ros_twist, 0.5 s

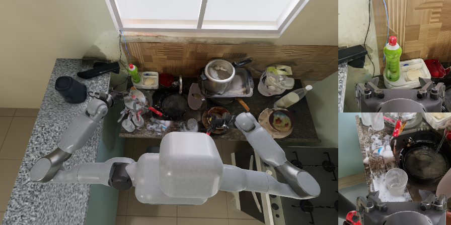R 334 -207 145, 18 60 -78, 96 -28 0, 89. L 540 333 258, 81 -23 -54, -26 -97 2, 89. Camera 13 9 1197, 35 1 -94, 3 -100 -1

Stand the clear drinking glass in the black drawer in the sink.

right_twist: {linear: {x: 0.002, y: 0.021, z: -0.009}, angular: {x: -0.01, y: 0.00, z: 0.05}}
right_gripper: {position: 0.089}
left_twist: {linear: {x: 0.000, y: 0.000, z: 0.000}, angular: {x: 0.00, y: 0.00, z: 0.00}}
left_gripper: {position: 0.089}
